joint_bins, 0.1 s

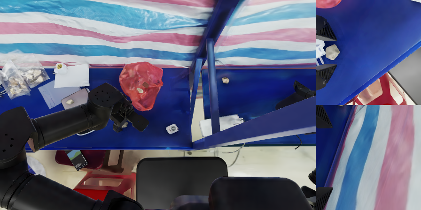R joints 2 -22 -34 -119 10 56 68, 484 -440 158, 75 32 -58, 38 -92 -2, 108. L joints 63 116 33 -122 -1 15 -62, 304 307 34, -10 9 -99, -76 63 13, 47. Camera 172 155 951, 23 0 -97, 0 -100 0

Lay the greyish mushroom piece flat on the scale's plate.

128 128 128 128 128 128 128 255 131 130 128 130 128 128 131 105
